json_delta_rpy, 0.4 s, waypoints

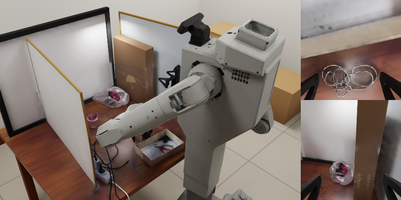R 440 -245 316, 100 1 5, 1 -100 2, 89. L 414 41 18, -1 0 -100, 50 87 0, 89. Camera -518 1233 1337, 48 -67 -56, -81 -58 0

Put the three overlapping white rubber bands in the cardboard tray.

{"right": {"position": {"x": 0.0, "y": -0.1, "z": 0.0}}, "left": {"position": {"x": 4.3, "y": -1.4, "z": -8.0}, "rotation": {"roll": -0.1, "pitch": -0.2, "yaw": 0.1}, "grip": 1.00}}
